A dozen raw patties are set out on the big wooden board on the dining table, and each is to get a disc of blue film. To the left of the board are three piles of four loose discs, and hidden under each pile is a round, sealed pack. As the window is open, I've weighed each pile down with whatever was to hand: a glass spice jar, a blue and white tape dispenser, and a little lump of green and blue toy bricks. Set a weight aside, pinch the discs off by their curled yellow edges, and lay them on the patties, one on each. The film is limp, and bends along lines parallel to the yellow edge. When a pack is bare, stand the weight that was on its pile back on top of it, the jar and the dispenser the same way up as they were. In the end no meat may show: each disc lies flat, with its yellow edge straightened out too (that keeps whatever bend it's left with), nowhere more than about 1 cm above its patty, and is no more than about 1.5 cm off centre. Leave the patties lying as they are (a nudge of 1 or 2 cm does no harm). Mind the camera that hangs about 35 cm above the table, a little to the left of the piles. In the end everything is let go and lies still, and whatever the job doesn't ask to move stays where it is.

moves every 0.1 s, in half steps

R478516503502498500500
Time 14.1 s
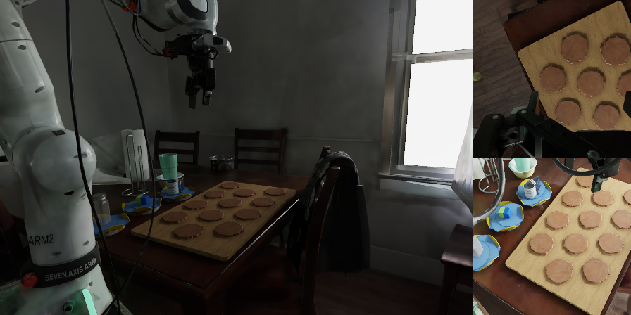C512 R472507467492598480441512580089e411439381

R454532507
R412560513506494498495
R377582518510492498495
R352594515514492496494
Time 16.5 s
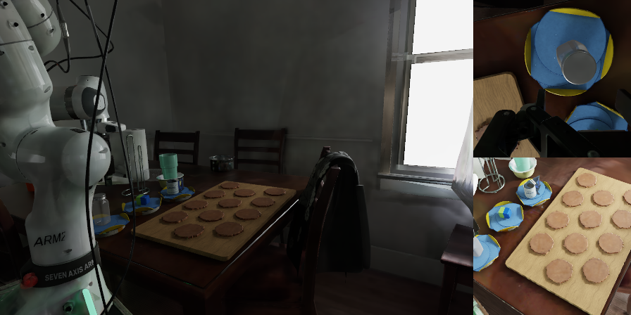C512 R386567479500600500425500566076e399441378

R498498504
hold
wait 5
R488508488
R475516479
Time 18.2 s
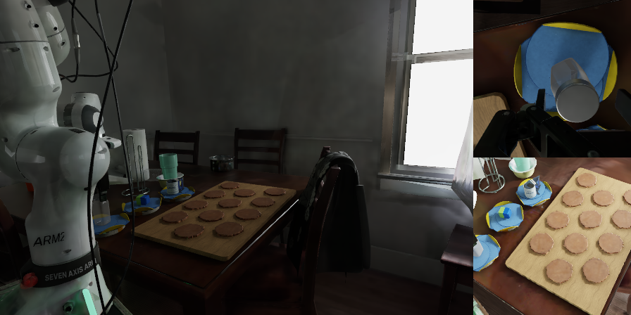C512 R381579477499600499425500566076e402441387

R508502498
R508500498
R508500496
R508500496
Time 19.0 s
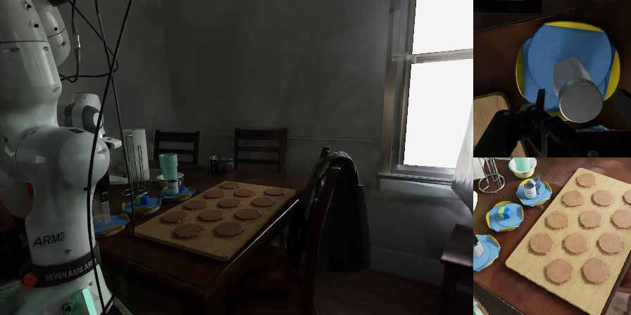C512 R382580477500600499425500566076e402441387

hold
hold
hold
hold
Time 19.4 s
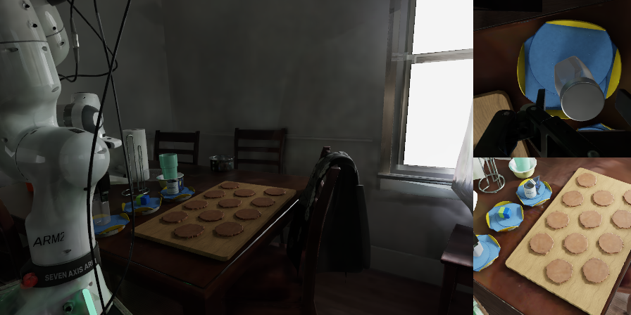C512 R382579477500600500425500566076e402441386

hold
hold
hold
R498500500500500500460
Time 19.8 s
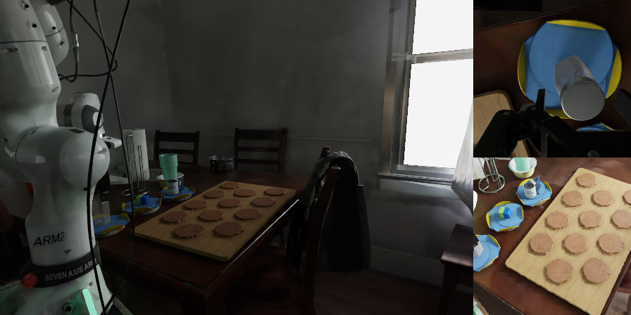C512 R382579477500600500425500566074e402441386

R498500500500500500460
R498500500500500500460
R498500500500500500460
R498500500500500500460
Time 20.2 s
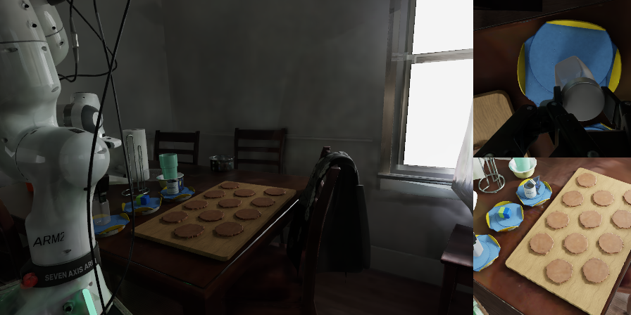C512 R382579477500600500425500566045e401441386

R498500500500500500460
R498500500500500500460
R498500500500500500460
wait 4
R500478502
R500454502
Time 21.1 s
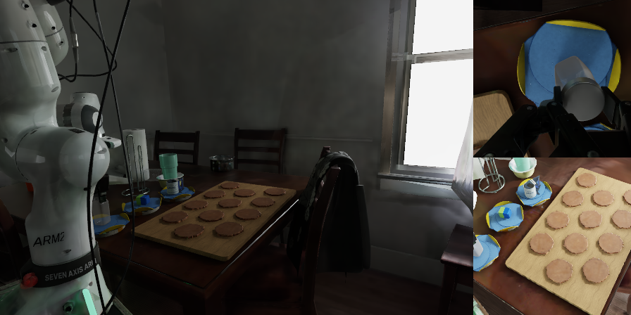C512 R382579477501600501425500566045e401441386

R491436536
R480424569
R468438611
R465460641496502504490
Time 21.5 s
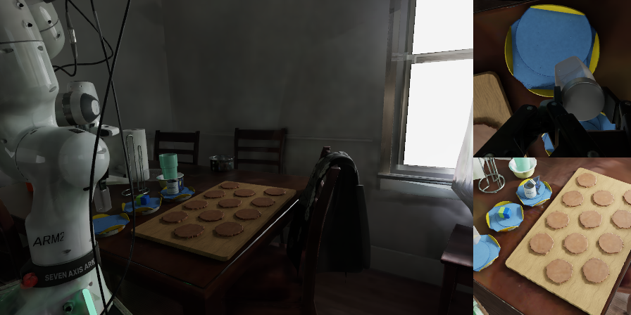C512 R380569486504600504425500566045e402441386

R459486659492502506490
R453504670488504510490
R459544647486504512490
R468580623486504512490
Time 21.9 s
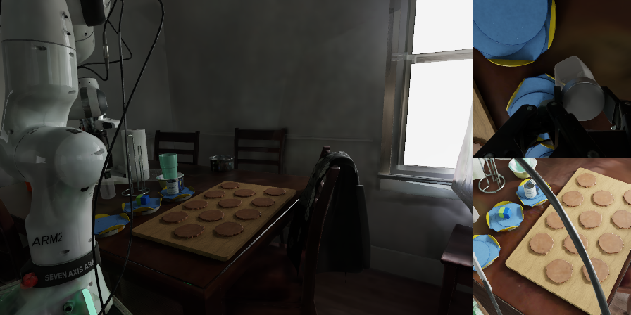C512 R375567507504600506425499566045e412444406

R482602577486504510490
R487610540488502506490
R491590522490502504490
R493568516
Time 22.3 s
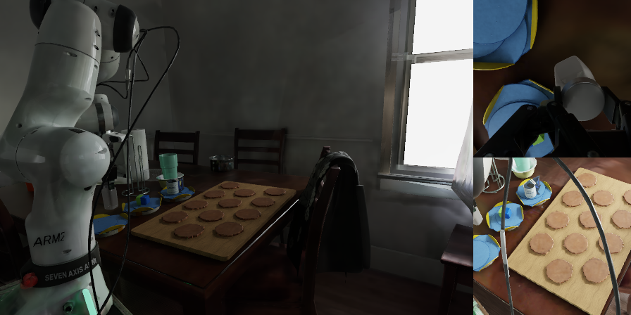C512 R373581513500600501425500566045e420452422

R496542514
R500524514
R502514514
R504512514
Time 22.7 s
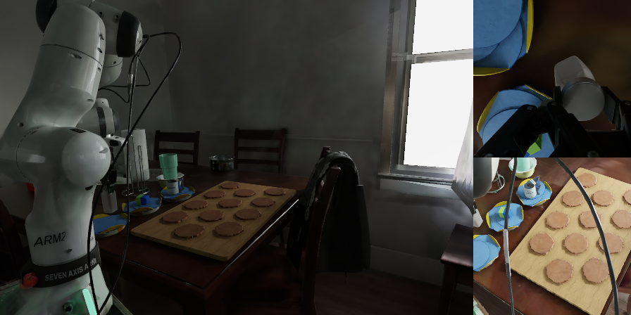C512 R372583513500600500425500567045e421454425

R506512512
R504512510
R502512506
R500508504
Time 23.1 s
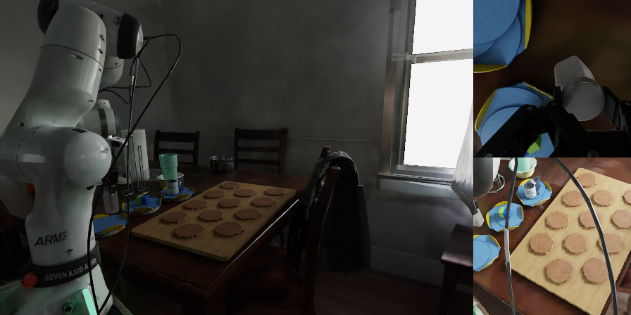C512 R373585515500600500426500567045e420455426

hold
hold
hold
hold
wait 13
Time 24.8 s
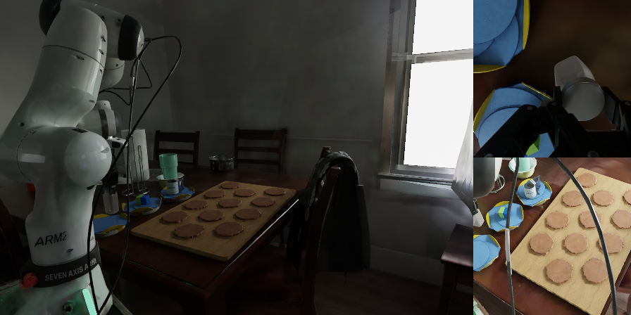C512 R373585515500600500426500567045e421455427

R502498498500500500521
R502498498500500500521
R502498498500500500521
R502498498500500500514
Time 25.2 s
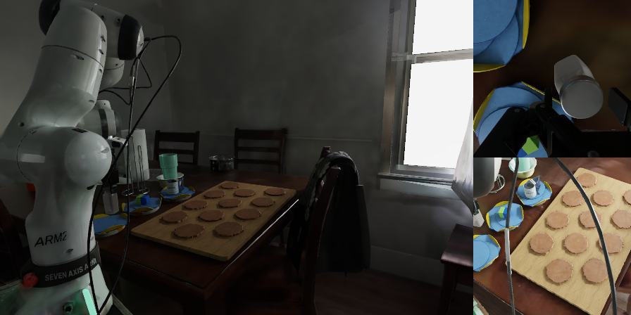C512 R373585515500600500426500567064e421455427

hold
R500502496
R500502496
R500502496
R500502496
hold
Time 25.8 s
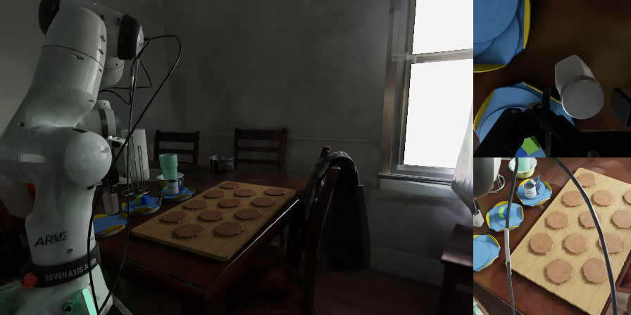C512 R373585515500600500426500567067e420455427

hold
hold
R500474498500498500500
R500450494500494500500
R497436464500470500491
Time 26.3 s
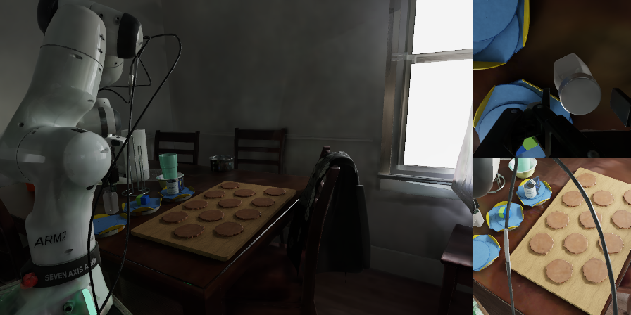C512 R372582515500600501424499565065e420454425

R498432428498446500491
R499456396498424498486
R504482376498412496492
R508504372500406496489
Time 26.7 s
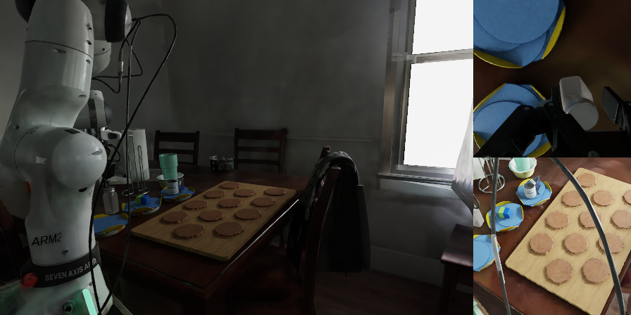C512 R370577502499600499405499533049e417447414

R506514376502404498495
R508516380504402498494
R508512386506402498500
R508510390508402498500
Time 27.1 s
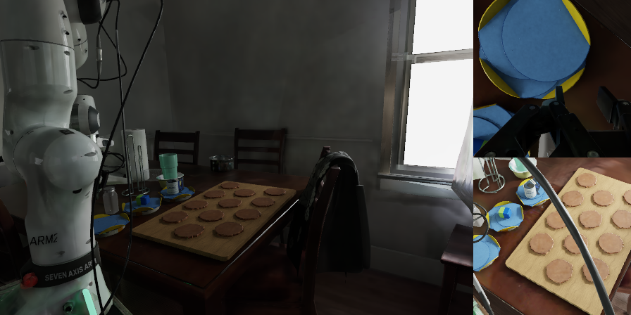C512 R370581482497600496401497483042e409443400

R509508394512402496500
R505526406512408496500
R501544418512416498500
R498562450510442500500
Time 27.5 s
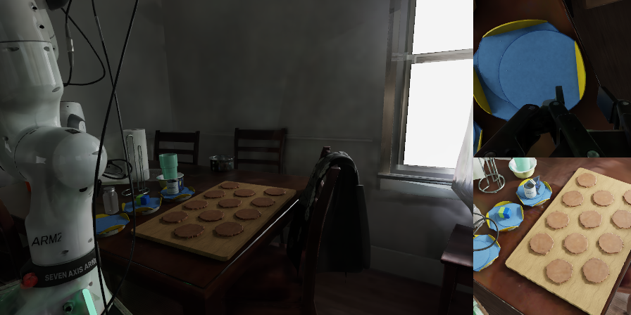C512 R371587467501600498418500442042e400441389

R493576478506468502500
R488570498504484504500
R472566509500494510500
R462546511496500514500
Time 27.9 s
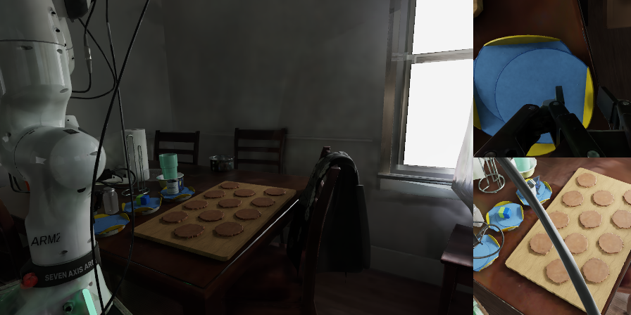C512 R375596463506600501426505433042e406442398

R460526511497502516500
R463508517498504512500
R467498523502502508500
R473494525502502506500
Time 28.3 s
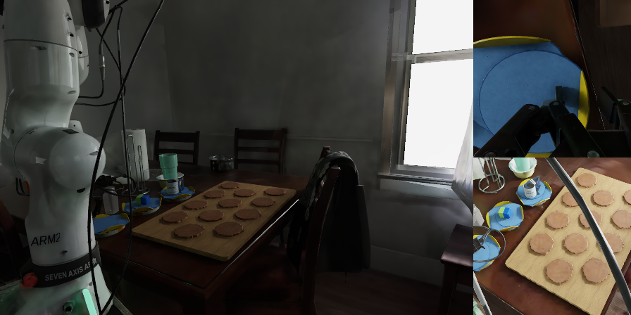C512 R373599463502600499425501433042e411443404

R475494523
R479496519
R484498511
R490500504
